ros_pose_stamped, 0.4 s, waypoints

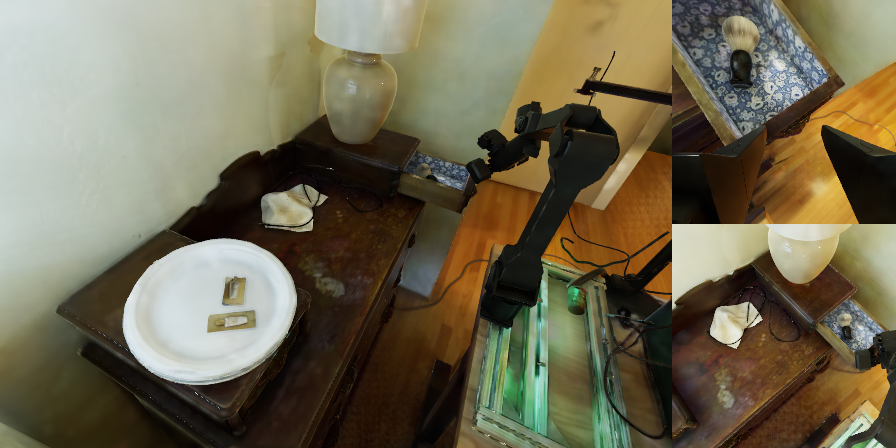R 123 -396 121, 38 -41 -83, -56 -81 15, 50. Camera 162 551 610, 31 -69 -65, -89 -45 6
pose: {position: {x: 0.1230, y: -0.3959, z: 0.1208}, orientation: {x: 0.919, y: -0.266, z: 0.249, w: 0.152}}
gripper: {position: 0.0497}

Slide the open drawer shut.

pose: {position: {x: 0.0790, y: -0.3862, z: 0.0643}, orientation: {x: 0.882, y: -0.292, z: 0.296, w: 0.223}}
